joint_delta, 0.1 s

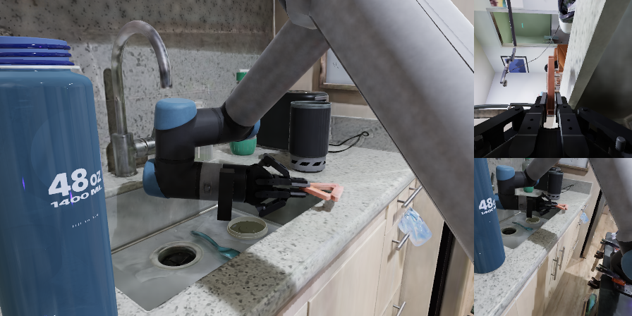R joints -195 -48 86 -44 -142 -95, 418 -178 188, -80 -60 -7, 5 4 -100, 10. Camera 142 382 410, 59 -77 -26, -79 -61 0

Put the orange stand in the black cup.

R473288660194452198490
